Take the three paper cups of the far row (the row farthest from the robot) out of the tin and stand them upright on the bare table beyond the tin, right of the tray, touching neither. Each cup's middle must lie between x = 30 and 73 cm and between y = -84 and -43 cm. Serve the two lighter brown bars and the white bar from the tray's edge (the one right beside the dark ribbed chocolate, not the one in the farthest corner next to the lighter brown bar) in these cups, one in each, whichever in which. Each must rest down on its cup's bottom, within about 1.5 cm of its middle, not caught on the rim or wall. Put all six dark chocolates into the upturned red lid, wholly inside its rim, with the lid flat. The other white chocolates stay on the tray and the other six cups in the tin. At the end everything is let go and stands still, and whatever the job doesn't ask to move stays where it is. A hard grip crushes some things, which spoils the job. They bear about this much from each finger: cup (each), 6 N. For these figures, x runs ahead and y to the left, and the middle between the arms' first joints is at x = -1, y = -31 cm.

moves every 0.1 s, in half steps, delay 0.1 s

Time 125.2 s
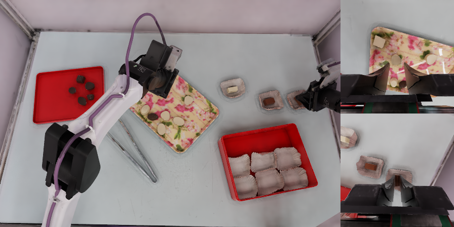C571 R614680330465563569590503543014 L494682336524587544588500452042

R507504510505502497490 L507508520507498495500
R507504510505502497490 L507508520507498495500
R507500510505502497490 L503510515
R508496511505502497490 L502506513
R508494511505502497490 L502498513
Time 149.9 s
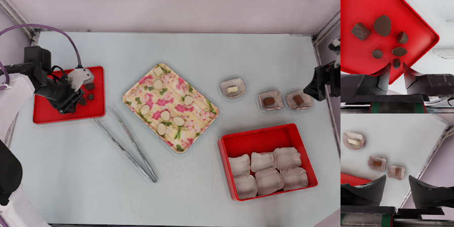C571 R616660330473577557590500543070 L415683319521596516566499425040

L498368504524500478526
L496362508529500475500
L499390508525502480500
L506424508517504486500
L508452504511504492500
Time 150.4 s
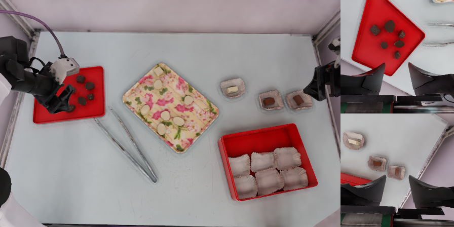C571 R616660330473577557590500543070 L414669319530592525567498426070

L507462503508504494500
L505462507509502496500
L502462506509502496500
L500462507509502499500
L499466508509500499500
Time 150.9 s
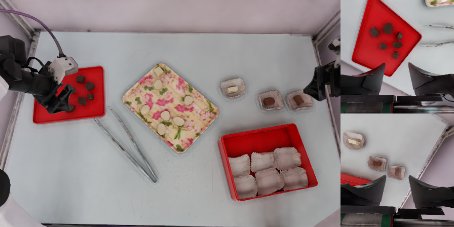C571 R616660330473577557590500543070 L415667319533591525566497425070

L498476504507500500500
L497492500
L496504498
L499512498
L499512498
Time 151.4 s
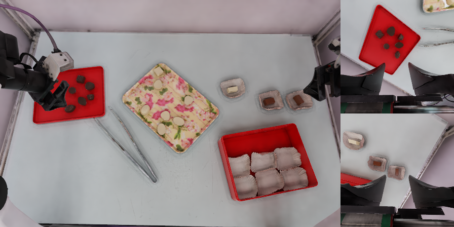C571 R616660330473577557590500543070 L415662320533590530566501424070

L500512497
L500512497
L500512497
L500512497
L500512497
L500512497
L502512499
L500510500
L500506503
L500506503
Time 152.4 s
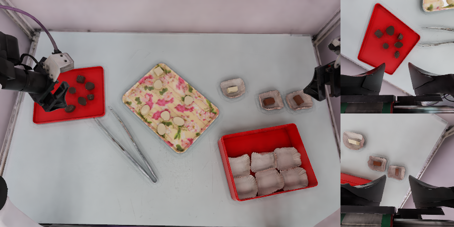C571 R616660330473577557590500543070 L415662320533590529566500424070

L500506503
L500506503
L500504500
hold
hold
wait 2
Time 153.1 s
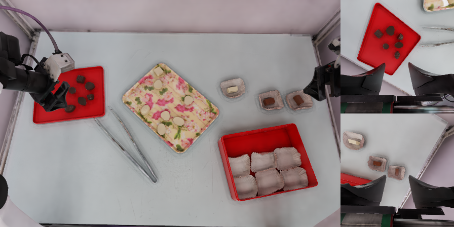C571 R616660330473577557590500543070 L415663320533590529566500424070

hold
hold
hold
hold
hold
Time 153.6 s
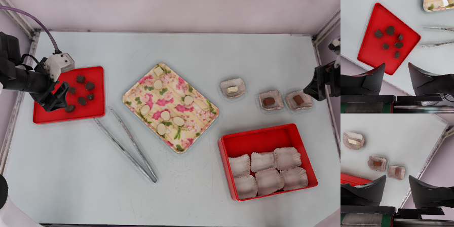C571 R616660330473577557590500543070 L415663320533590529566500424070

hold
hold
hold
hold
hold
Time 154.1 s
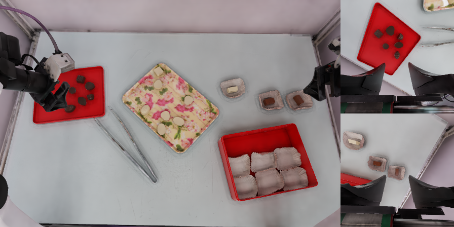C571 R616660330473577557590500543070 L415663320533590528566500424070

done
